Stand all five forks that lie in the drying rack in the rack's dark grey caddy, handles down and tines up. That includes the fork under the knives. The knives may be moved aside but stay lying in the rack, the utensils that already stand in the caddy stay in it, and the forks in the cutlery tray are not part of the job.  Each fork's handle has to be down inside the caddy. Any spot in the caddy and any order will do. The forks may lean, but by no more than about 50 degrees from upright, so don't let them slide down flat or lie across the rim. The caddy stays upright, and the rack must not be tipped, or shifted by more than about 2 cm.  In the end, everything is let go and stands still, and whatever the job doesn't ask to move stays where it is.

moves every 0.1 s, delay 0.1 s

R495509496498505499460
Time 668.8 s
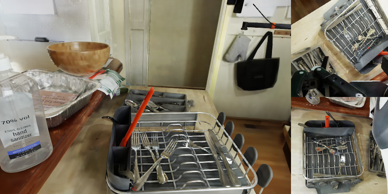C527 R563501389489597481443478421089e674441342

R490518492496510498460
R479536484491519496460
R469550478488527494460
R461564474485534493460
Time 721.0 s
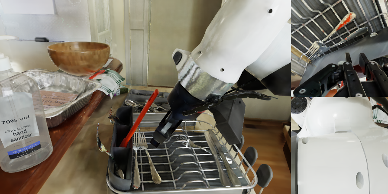C527 R514571340466592520449499414022e626444347

R535513524481512491500
R524510512485508494500
R522513516481511494500
R517510511485508495500
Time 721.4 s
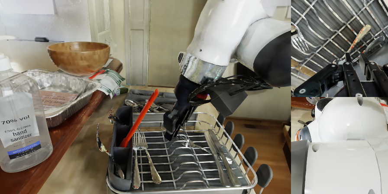C527 R522576349477597505436488424022e629443349

R509515515479510495500
R501520515473513494500
R489526515466514494500
R476528515462515495500
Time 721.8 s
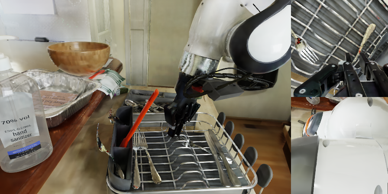C527 R525579356479597487425476438022e627444352

R465529512460515497500
R459530510459515498500
R458529504463513499500
R459528499467511500500
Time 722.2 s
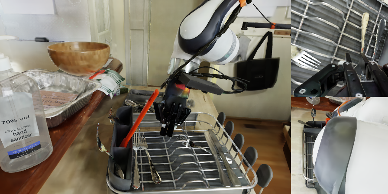C527 R520587364478588458414462465022e617450363

R463524491475507501500
R468521485482503502500
R474514481488501502500
R479509480491499502500
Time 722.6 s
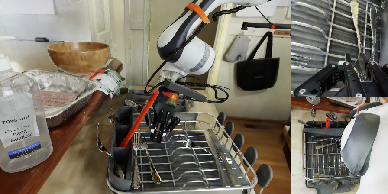C527 R512596366474579444411458481022e607460374

R485502483493499502500
R489498486494499502500
R492496487494499502500
R493495487495499502500
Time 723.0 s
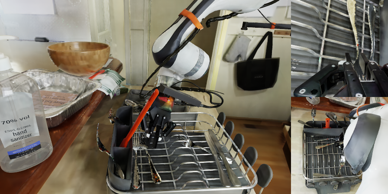C527 R510598365474577442411457482022e604463376

R494495487495499502500
R495496490496499501500
R497498494497499501500
R499500497
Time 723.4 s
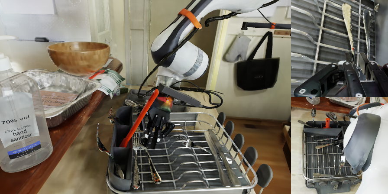C527 R508597362474575439412455483022e604464376

hold
hold
hold
hold
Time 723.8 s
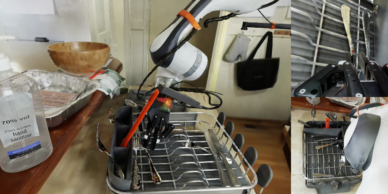C527 R508597361473574438412455483022e604464376

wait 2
R500501499
R500502496
R499505495500499500500
R498508494
R496511496
R495512497
R494512499
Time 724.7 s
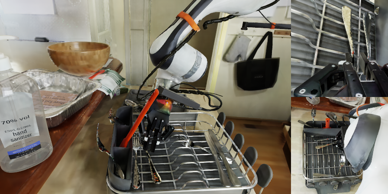C527 R508599360474573437413455483022e603465376

R493511499
R494509500
R495507500
R496505500
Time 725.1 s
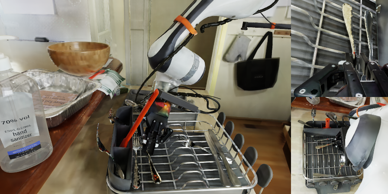C527 R507601359474573436413454483022e602467377

R497504500
R498503500
R498503500
R499504500
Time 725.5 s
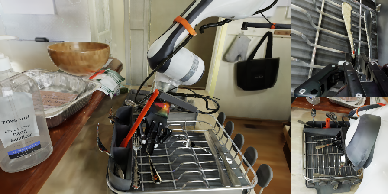C527 R506601359474573437413454483022e601467377

R499503500
R500503500501500499478
R501502499500500499478
R501502499500500499480
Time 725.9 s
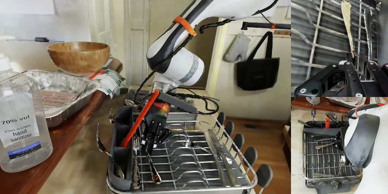C527 R506601360474574438413454483020e601467377

R501501500500500499490
R501501500500500499490
R501501500500500499490
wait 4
R502499500
R502497500
R504491500
R506486500
R508478500
R511470500
R512467500
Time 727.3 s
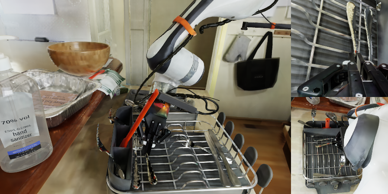C527 R506601360474574438413454483010e601467377

R514466500
R515473500
R515480500
R515485500
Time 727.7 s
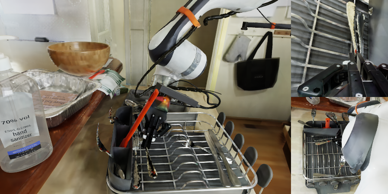C527 R505595360473574439413454482010e604464375

R514488500
R511490500
R507492501
R504495501
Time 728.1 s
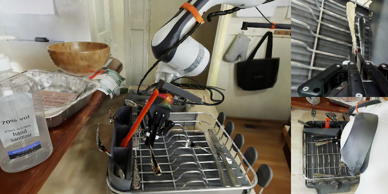C527 R508593359474574438412455483010e606461374

R502498501
hold
R499502500
R498502500
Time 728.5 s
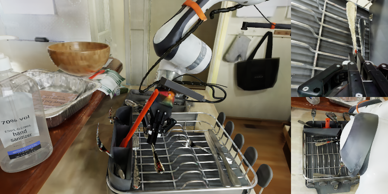C527 R510591360475574438412455483010e607460373

R497502499
R497502499
R497502499
R497502499
R497502500
R498502501
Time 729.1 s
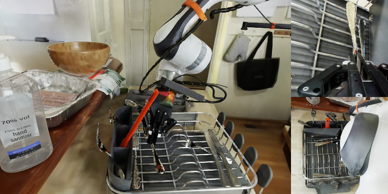C527 R510591359475574438412455482010e607460373

R498502501
R497501501
R497501501
R497500501
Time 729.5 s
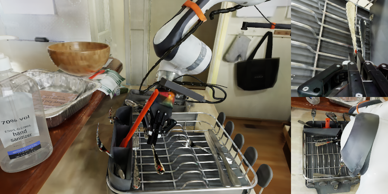C527 R510592359475574438412455483010e607460374

R498500501
hold
hold
hold
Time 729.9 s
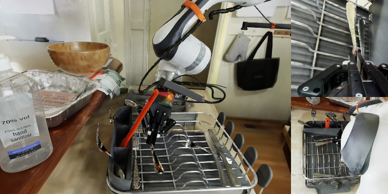C527 R509592360474574438412455483010e607461374

hold
R499495504505497503490
R498489509510495505490
R496476517520490510490
R496465523528486513490
R494452524533480518490
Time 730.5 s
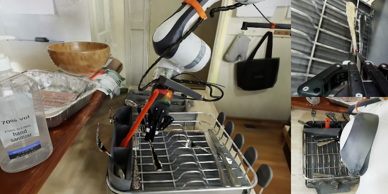C527 R507590364474579444416453473010e608459372

R496445523535476521490
R496441521534472523490
R496442520532469524490
R495443519530466524490
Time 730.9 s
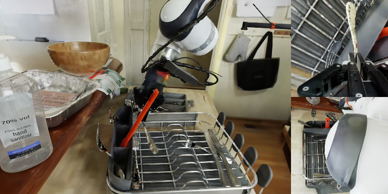C527 R501575370467587463438451439010e615452365

R493444519529465524490
R491448517529464525490
R490451516529464525490
R490457513529464525490
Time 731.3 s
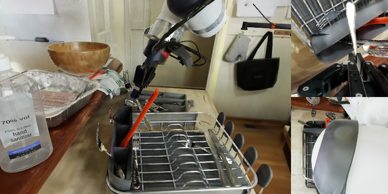C527 R495558376456586474478461410010e622447361

R490461510528465526490
R489467506527466525490
R488471505526468525490
R485477501522474521490
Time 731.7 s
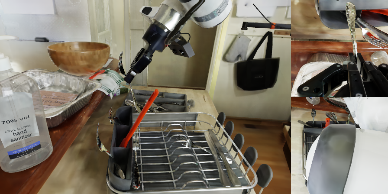C527 R490547378443579477520486403010e625446360

R480481498519479517490
R478490495513487511490
R476499492508493508490
R480511494504497505490
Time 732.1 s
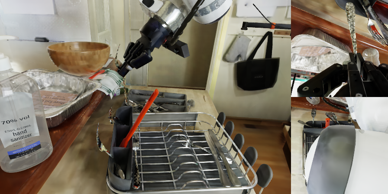C527 R485542377436573476541506409010e625446360

R484519497503499503490
R489525501502500502490
R492527502
R494529503501501503490
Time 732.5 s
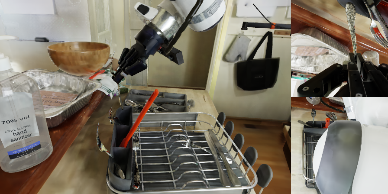C527 R482548375436573476543508410010e620448362

R495531503501501503490
R496532504502501502490
R497533506
R497531506
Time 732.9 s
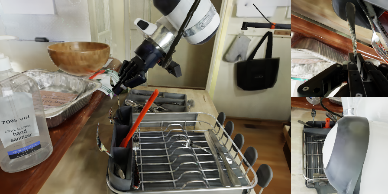C527 R482557375435572476543508410010e616451366

R497530506
R497525506
R497522505
R497516504
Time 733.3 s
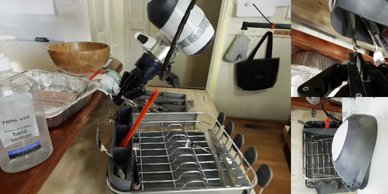C527 R482566376435572476543508410010e612455369

R497511504
R498506503
R498502503
R499501503
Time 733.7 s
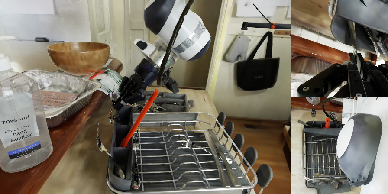C527 R481570376435572475543508410010e610457371

R500500503
R500500503
R501501503
R501501503
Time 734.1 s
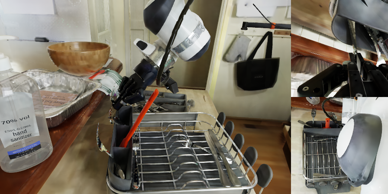C527 R481570376435572476543509410010e610457371

R500501502
hold
hold
hold
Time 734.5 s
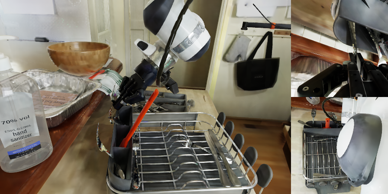C527 R481570377434572478542510410010e609457371

hold
R500499499500500500514
R500500499500500500509
R500500499500500500509
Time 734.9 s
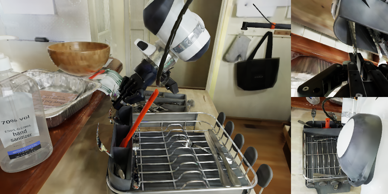C527 R481570377434572478542511410014e609457371

hold
hold
hold
hold
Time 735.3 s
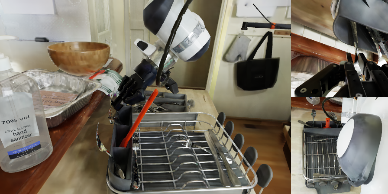C527 R481570377434572478542511410019e609457371

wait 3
R504497501500500500519
R507494502500500500519
R512489504499501499516
R518484505498502498507
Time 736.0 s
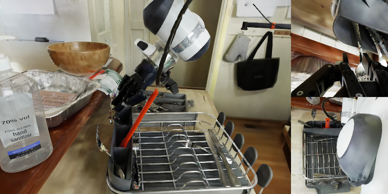C527 R481570377434572478542511410035e610457371

R524486503493508494500
R529489499488513490500
R531499492482520484480
R531507487477525479480
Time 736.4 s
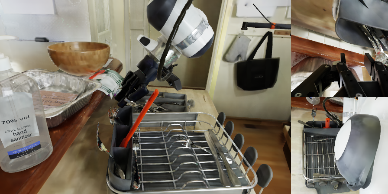C527 R484567379435573480533504406037e612455369

R532512483474529477483
R533515482472531476493
R535515482471533476500
R536514484470533476500
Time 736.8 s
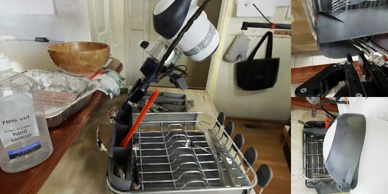C527 R489572376444580478503476403018e612453365

R537513484470534476500
R537512484470534477500
R535514482469533478500
R534518478468533478500
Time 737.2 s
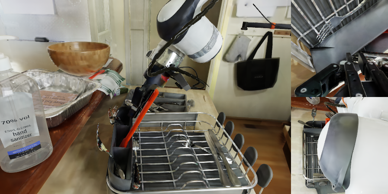C527 R495576372452583472465452420018e613453363

R529521474466533481500
R523523472465533483500
R517525470464533486500
R513527469463532487500
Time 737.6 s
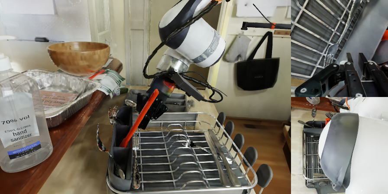C527 R501582366454580461434440454018e612453364

R508527472467528489500
R504525475471524491500
R499521480479516493500
R493517483484511496500
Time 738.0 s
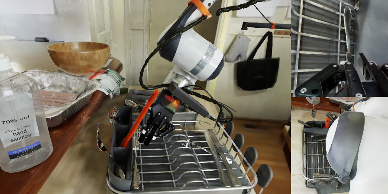C527 R504591358449572453421439492018e608457367

R490511488489506497500
R489508491492504498500
R492503494494502499500
R495500496495502499500
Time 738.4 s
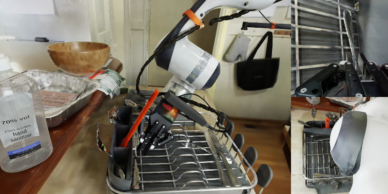C527 R502596355448570451420441501018e604461369

R497498497496502499500
R499497497496501499500
R500497497496501499500
R500498497496501499500
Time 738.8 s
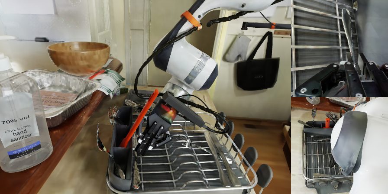C527 R501596355447569451420440502018e603462369

R501498497496501499500
R501498498497501499500
hold
hold
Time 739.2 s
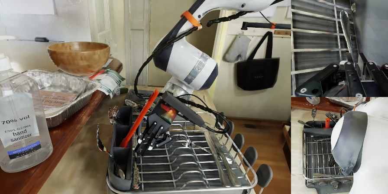C527 R501596354447568450419441505018e603462369

hold
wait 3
R500502497
R499504495
R498506494
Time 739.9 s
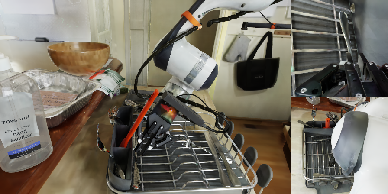C527 R500596354447568449419441506018e603462370

R496509494
R494510497
R491511499
R491511501
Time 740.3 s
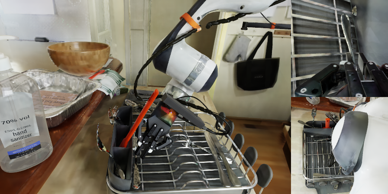C527 R500597352448568448419442506018e603463370

R491511501
R492509501
R494507501
R495506501
